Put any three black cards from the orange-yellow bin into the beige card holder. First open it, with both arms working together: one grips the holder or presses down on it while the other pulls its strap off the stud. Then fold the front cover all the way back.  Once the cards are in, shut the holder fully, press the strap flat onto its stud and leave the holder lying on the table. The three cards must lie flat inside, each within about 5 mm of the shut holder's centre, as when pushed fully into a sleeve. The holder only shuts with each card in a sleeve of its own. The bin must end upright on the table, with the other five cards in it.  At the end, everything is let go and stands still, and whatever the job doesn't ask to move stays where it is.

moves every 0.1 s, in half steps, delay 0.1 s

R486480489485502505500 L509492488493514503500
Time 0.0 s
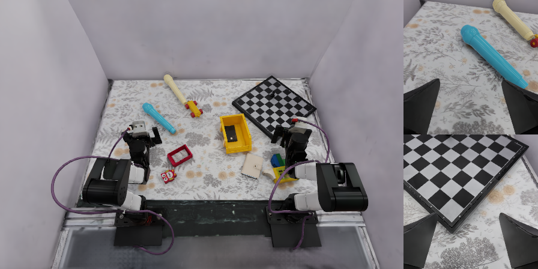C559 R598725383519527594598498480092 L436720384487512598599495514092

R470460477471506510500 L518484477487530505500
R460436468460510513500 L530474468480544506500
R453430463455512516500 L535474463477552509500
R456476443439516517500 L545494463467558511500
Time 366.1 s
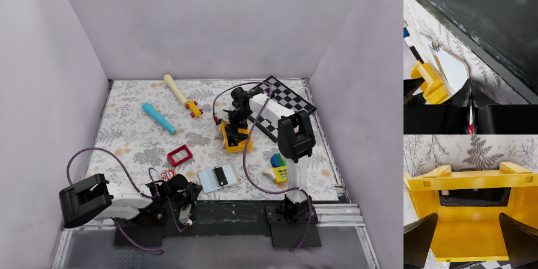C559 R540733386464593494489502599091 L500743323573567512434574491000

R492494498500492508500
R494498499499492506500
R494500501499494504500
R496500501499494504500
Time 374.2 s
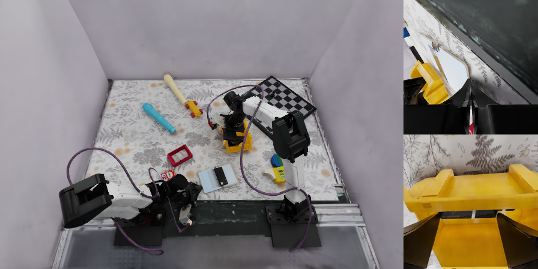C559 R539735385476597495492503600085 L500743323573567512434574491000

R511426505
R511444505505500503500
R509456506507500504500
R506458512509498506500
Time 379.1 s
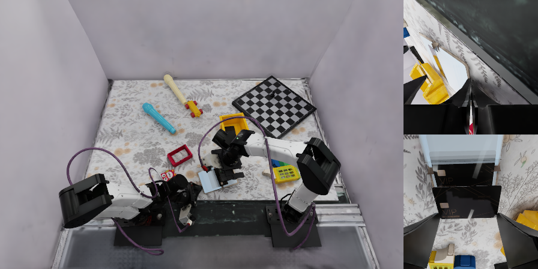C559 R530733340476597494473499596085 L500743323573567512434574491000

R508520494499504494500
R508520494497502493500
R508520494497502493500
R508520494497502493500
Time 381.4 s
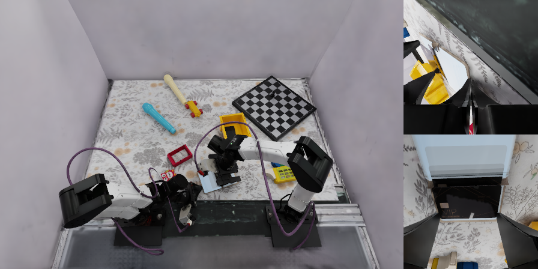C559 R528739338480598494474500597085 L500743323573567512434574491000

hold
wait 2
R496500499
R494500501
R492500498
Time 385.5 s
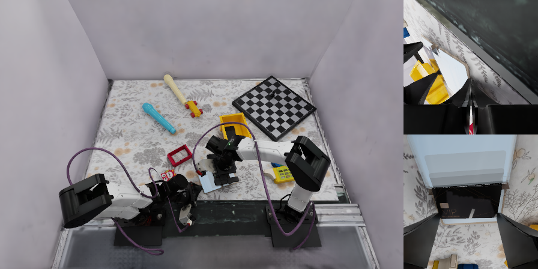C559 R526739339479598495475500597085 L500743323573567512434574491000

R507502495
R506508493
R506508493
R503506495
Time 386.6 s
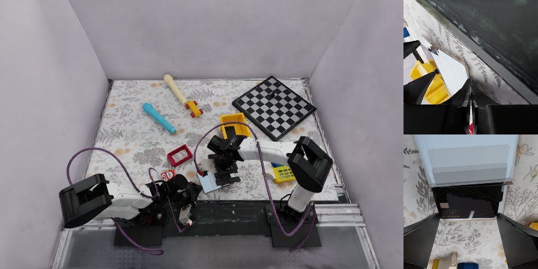C559 R528739338479598494474501597085 L500743323573567512434574491000

R508500508
R508500508
R507500506
R503500503
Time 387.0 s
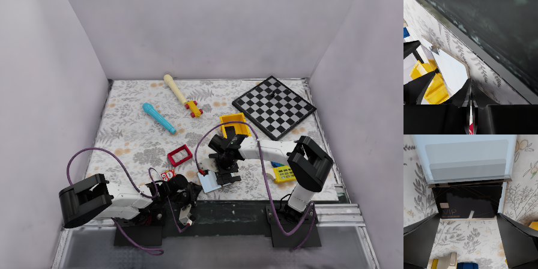C559 R529739339479598494475501597085 L500743323573567512434574491000

hold
R500498502
R500498502
R500498502
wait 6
R499496504500498500500
R499496504500496500500
R497494505500494500500
R495492505500492498500
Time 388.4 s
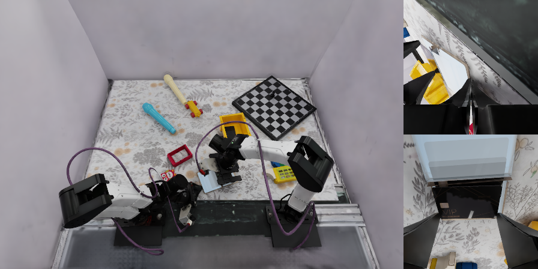C559 R529739339479598494473501596085 L500743323573567512434574491000

R493490503500494498500
R489490504
R485490505
R481492504
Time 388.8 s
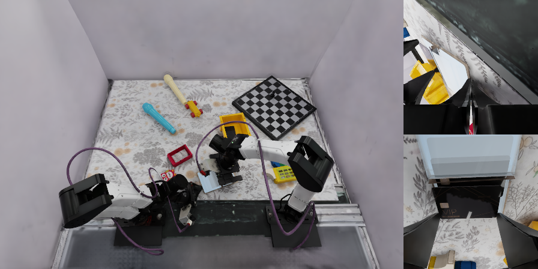C559 R529739339480598493472501596085 L500743323573567512434574491000

R481494504
R479494501
R481496502
R481496502
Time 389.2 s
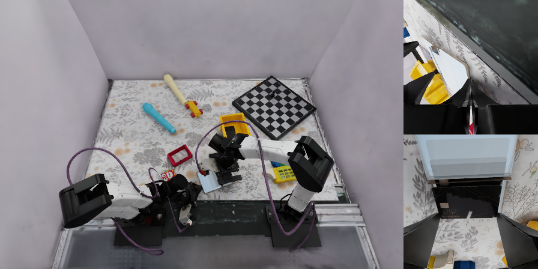C559 R529738339480598493471501596085 L500743323573567512434574491000

R485498501
R485498501
R487500501
R487500501
R489500502
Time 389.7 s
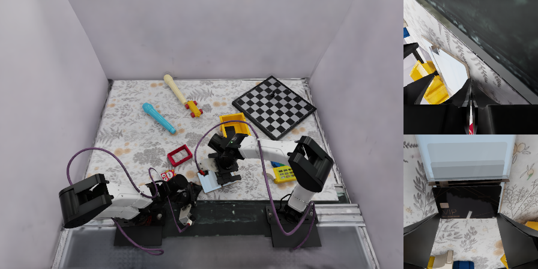C559 R528738339479598494470500596085 L500743323573567512434574491000

R496504501
hold
hold
hold
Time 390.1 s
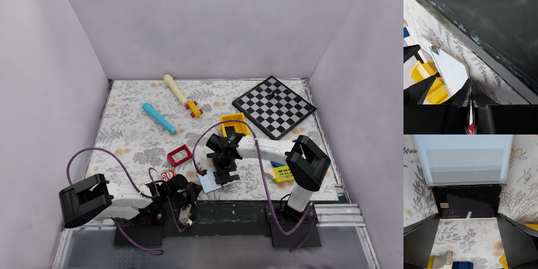C559 R526738339480598493471501596085 L500743323573567512434574491000

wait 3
R498500500
R498502500
R496504499
R496504499
R494504499
R494504499
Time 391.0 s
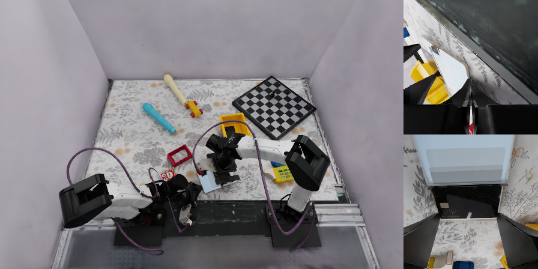C559 R527738339481598493471501596085 L500743323573567512434574491000

R494504499
R494502501
R496502501
R495502503
R495502503
R495502503
R496502501
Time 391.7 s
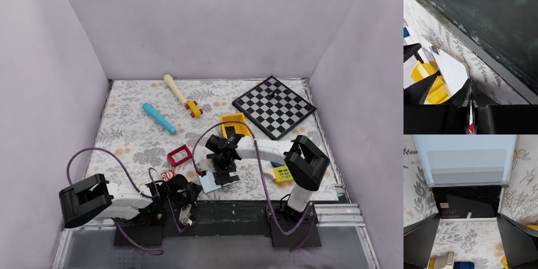C559 R526739339481598493471501596085 L500743323573567512434574491000

hold
hold
hold
hold
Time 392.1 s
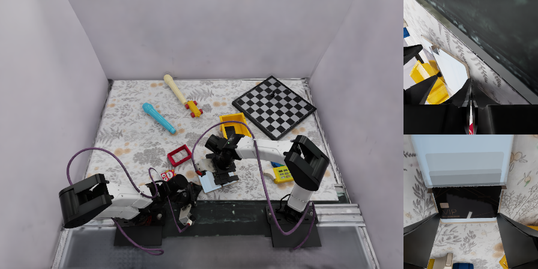C559 R526739339480598494471500596085 L500743323573567512434574491000

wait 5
R500502498
hold
R498504498
R497504497
R497504497
R497504497
R497504497498498500500
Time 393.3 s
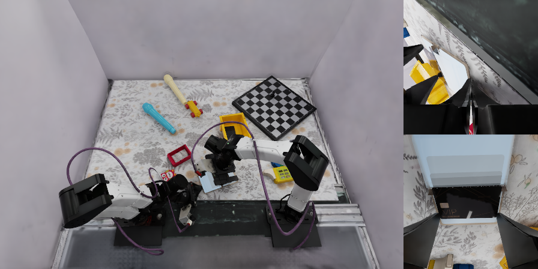C559 R525739339480598494471500596085 L500743323573567512434574491000

R497504497
R496502499
R496500499
R496500499
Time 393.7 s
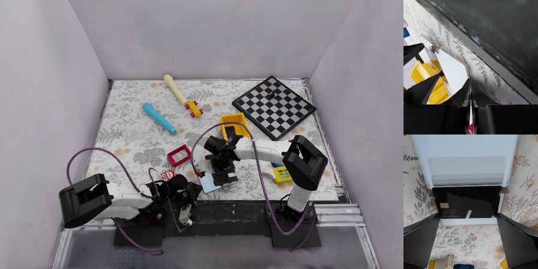C559 R525740338481598493471501596085 L500743323573567512434574491000

R496500499
R496498501
R496500501
R496498501
R496498501
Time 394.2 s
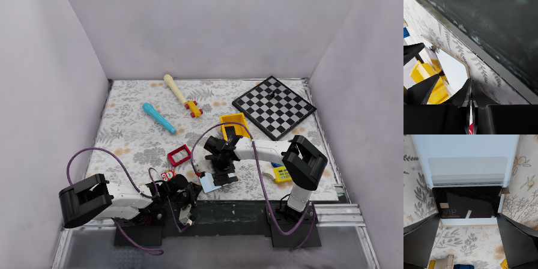C559 R525740338481598493471501596085 L500743323573567512434574491000

R496496501
R496496501
R496496501
R496496501
R496496501
R496498501
hold
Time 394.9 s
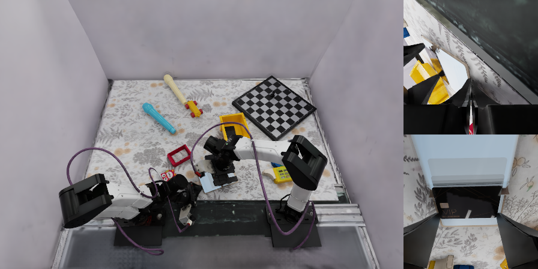C559 R525740338480598493471501596085 L500743323573567512434574491000

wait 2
R498500500
R496500499
R494500499
R492500498502500502500
R494502499
R494502499
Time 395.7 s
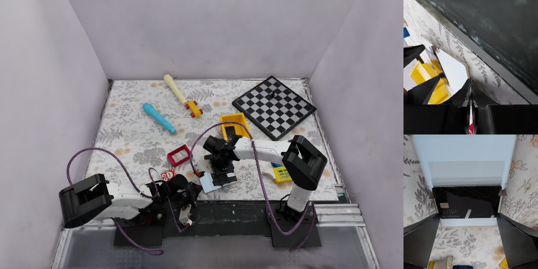C559 R524739338480598493470501595085 L500743323573567512434574491000

R495504497
R493504496
R493504496
R493504496
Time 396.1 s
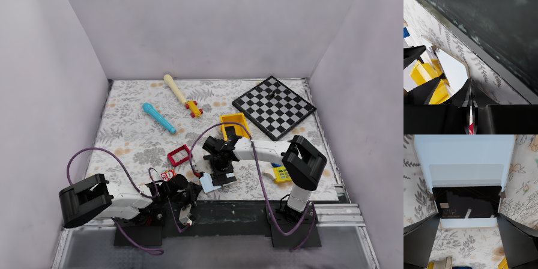C559 R523739338479598493469500595085 L500743323573567512434574491000

R494502499
R496502499
hold
hold
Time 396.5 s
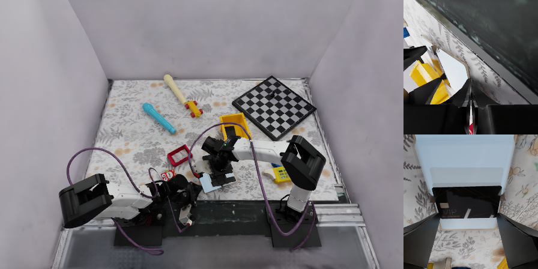C559 R522740338479598493469500595085 L500743323573567512434574491000

hold
R502502500
R506502501498504498500
R508502502
R512502503497504495500
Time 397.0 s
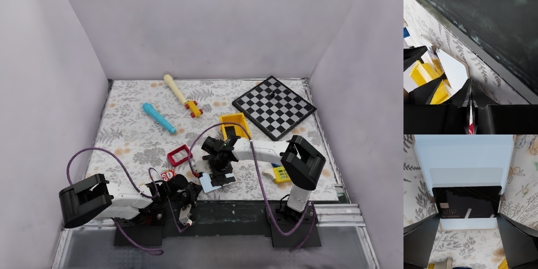C559 R522740338479598493470500595085 L500743323573567512434574491000

R516502504497504495500
R518502502497504495500
R522502501497504493500
R525502500495502493500
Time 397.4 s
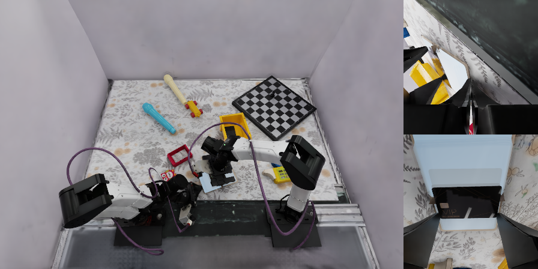C559 R522740338479598493470500595085 L500743323573567512434574491000

R525502500495502493500
R523502499495502493500
R521502499497502493500
R521502499497502493500
R519502498497502495500
R519502498497502495500
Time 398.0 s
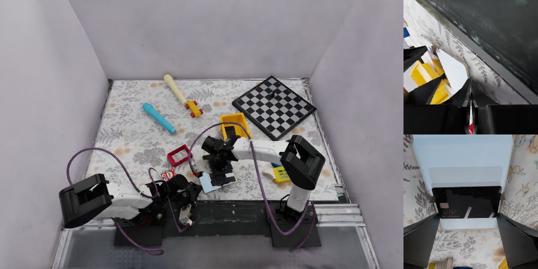C559 R522740338480598493471501596085 L500743323573567512434574491000

R515502499
R511502498
R505502497
hold
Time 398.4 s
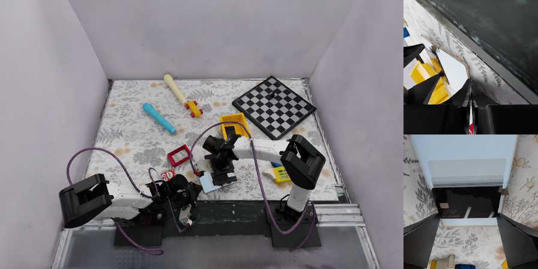C559 R524740338482598492472503596085 L500743323573567512434574491000

hold
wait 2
R500502500502498498500
hold
R497502503
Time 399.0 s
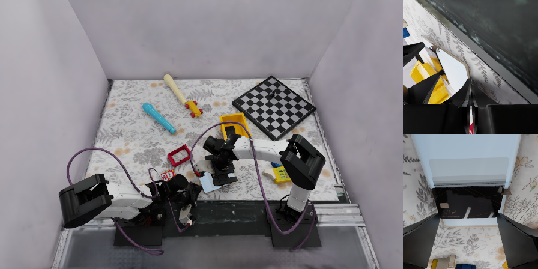C559 R525740338482598491472503596085 L500743323573567512434574491000

R499502506504498499500
R499502506506498499500
R499502506
R499502506
R499500504
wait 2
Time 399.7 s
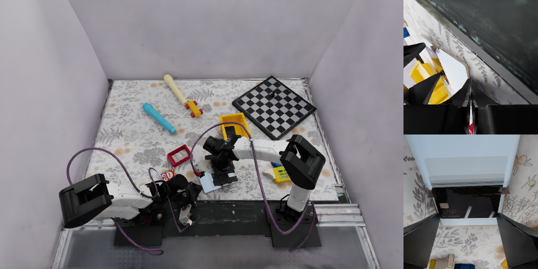C559 R525741339483598493472502596085 L500743323573567512434574491000

hold
hold
hold
hold
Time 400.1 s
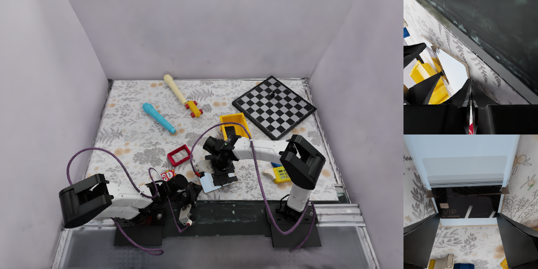C559 R525741339483598494472501596085 L500743323573567512434574491000

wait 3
R500496498
R500494500
R500494500498500500500
R500494500
R500496498
R500496498
R500496498
R500496500
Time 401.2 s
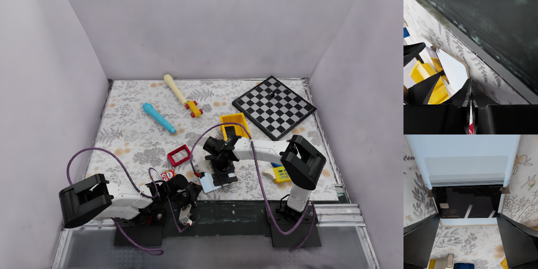C559 R525740339483598494471501596085 L500743323573567512434574491000

R498496500
R496496501
R493496503
R493496505
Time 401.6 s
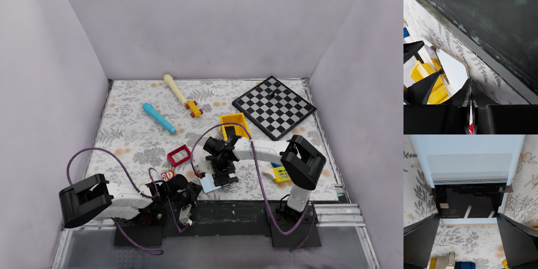C559 R526740338484599493471502596085 L500743323573567512434574491000

R493496503
hold
hold
hold
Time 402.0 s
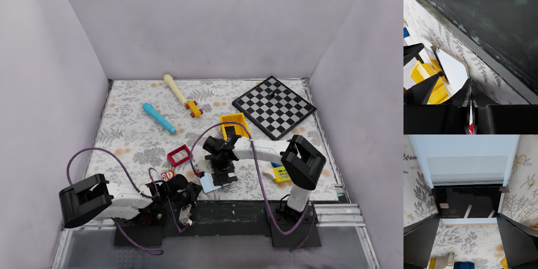C559 R525740339483598493471502596085 L500743323573567512434574491000

hold
R500502502
R498502502
R496502501500500498500
R496502501
R496504499501500496500
R498508498499500494500
R501512496499500494500
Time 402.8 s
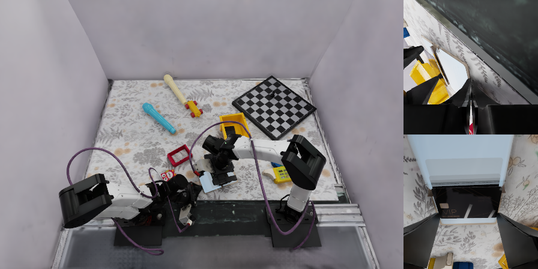C559 R524739339482598494471501596085 L500743323573567512434574491000

R501514496500500492500
R505514497500500492500
R504512499501500494500
R504510499501500494500
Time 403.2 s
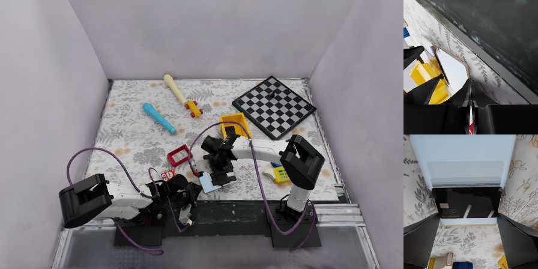C559 R524739339483598493470501595085 L500743323573567512434574491000

R504510501
R504510501
R504508501
R502502502
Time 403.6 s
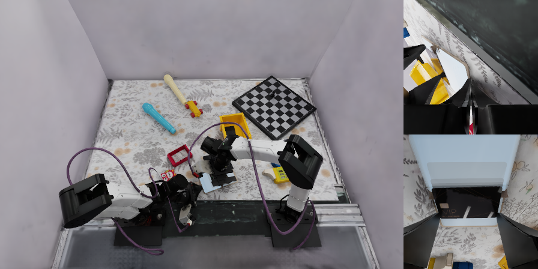C559 R524740338485599493470502595085 L500743323573567512434574491000

R502500500
hold
hold
hold
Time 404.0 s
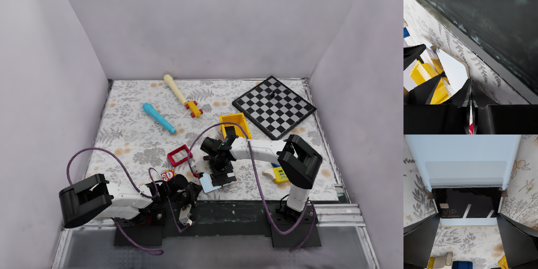C559 R524740339486599494470501595085 L500743323573567512434574491000

R498500498
hold
R497500497
R497502497
R497502497
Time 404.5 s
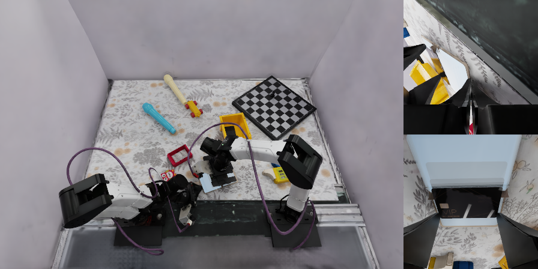C559 R524740338486599494470502596085 L500743323573567512434574491000

R495502495
R495502497
R493502496
R493502496499500504500
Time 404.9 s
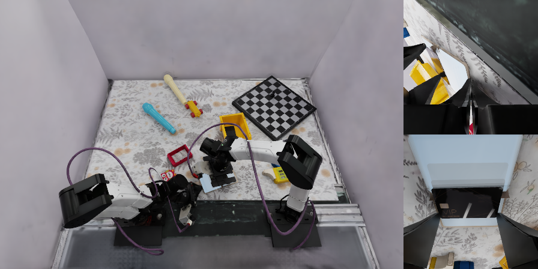C559 R524740338486599494471501596085 L500743323573567512434574491000

R492502498
R492502498
R492502498
R492502498
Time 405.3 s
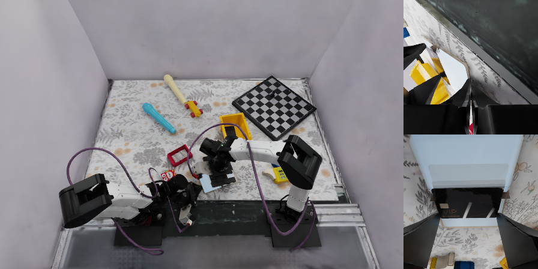C559 R524740338486599494471502596085 L500743323573567512434574491000

R494502501
R494502501
R496502499
hold
hold
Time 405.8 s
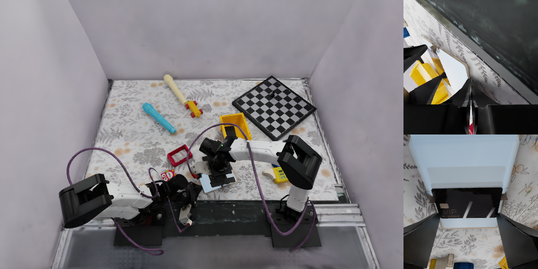C559 R523740338485599495471501596085 L500743323573567512434574491000

hold
hold
hold
hold
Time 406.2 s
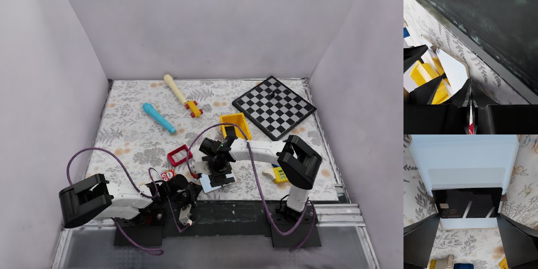C559 R522740338484599494471501596085 L500743323573567512434574491000

R502502498
R504502499
hold
R500502498
R498502498
R496502499
R494502499
R492500498
R490498498
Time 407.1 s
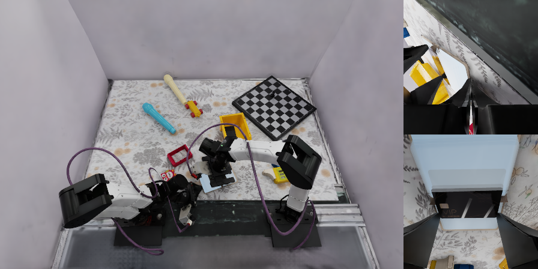C559 R522741338484598494471501596085 L500743323573567512434574491000

R488496497
R486496497
R484494498
R482492500
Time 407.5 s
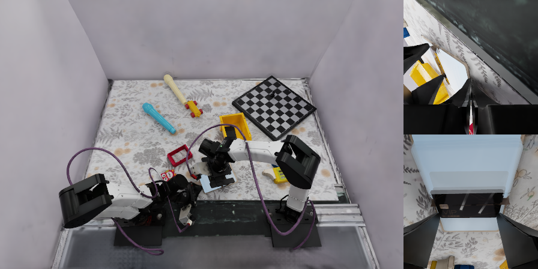C559 R522741337485599493470502596084 L500743323573567512434574491000

R483490502
R485490501
R489490502
R489490502
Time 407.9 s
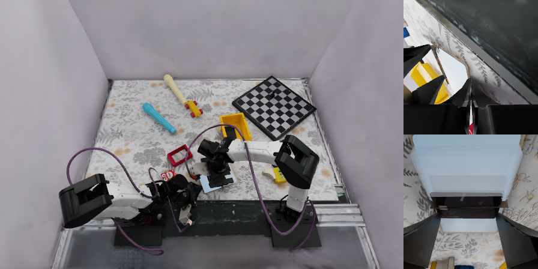C559 R521741337485599493470502595082 L500743323573567512434574491000

R489490502
R491492502
R498494502
hold
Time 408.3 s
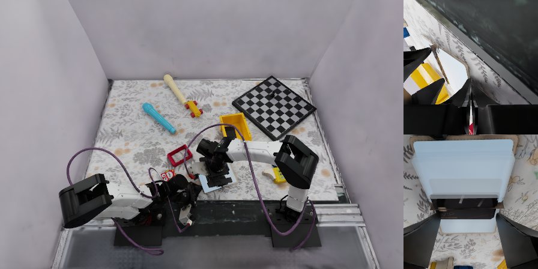C559 R520740337483598494470501596082 L500743323573567512434574491000

R504500499
hold
hold
hold
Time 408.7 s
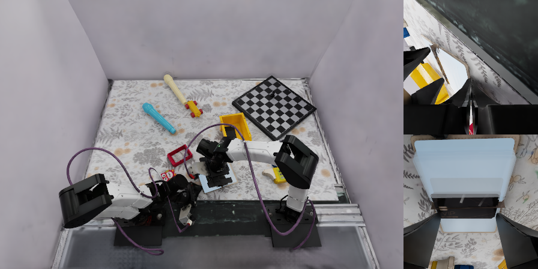C559 R520740337484599493471502596082 L500743323573567512434574491000

hold
R500498502
R500494502
R500492502502500498514
R502492502
R504494501500500500500
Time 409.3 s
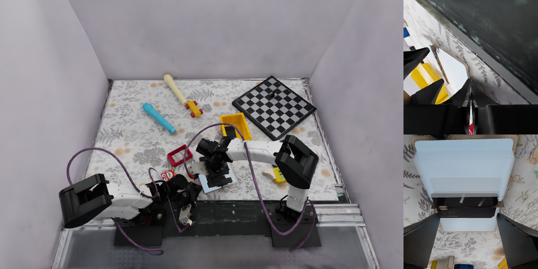C559 R520740337484599494471502596088 L500743323573567512434574491000

R507496504500500502493
R509496504499500504495
R509496504
R511496505499500506500
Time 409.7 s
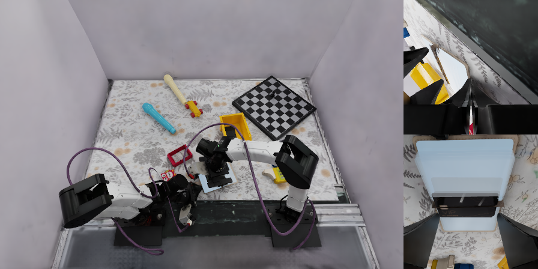C559 R520740337484599493470502596086 L500743323573567512434574491000

R512494503498498508500
R514494503498498510506
R514494501498498510506
R510492502500498510500
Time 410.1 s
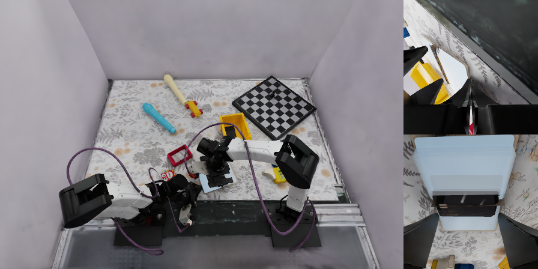C559 R521740337484598493471503596090 L500743323573567512434574491000

R504492501500498510500
R504494501500496510500
R504496501500496508500
R506494501500496508500
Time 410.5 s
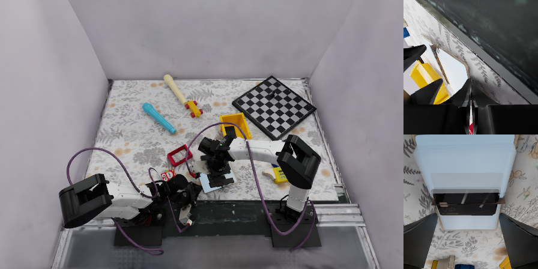C559 R521740337483598492471503596092 L500743323573567512434574491000

R502494502501498506500
R498494502
hold
hold
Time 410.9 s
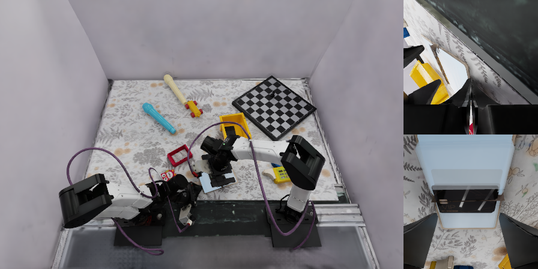C559 R521738337480598492470501595092 L500743323573567512434574491000

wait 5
R500504498
R497504497500500502500
R495506495
R493506496
R491504496497500503500
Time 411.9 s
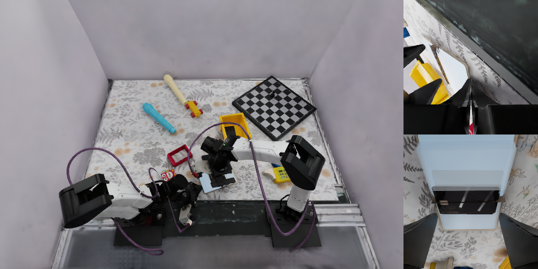C559 R522739337479597492470501595092 L500743323573567512434574491000

R489504495
R489504495497500503500
R489506493497500503500
R491506494
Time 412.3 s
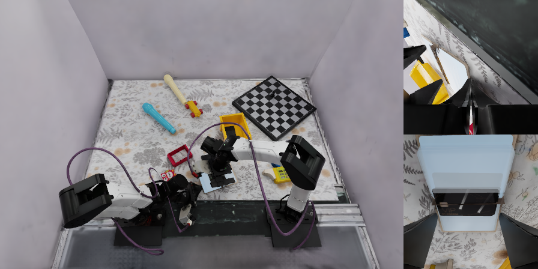C559 R521739337478597491470501595092 L500743323573567512434574491000

R493506494
R495506495
R495506495
R497506495
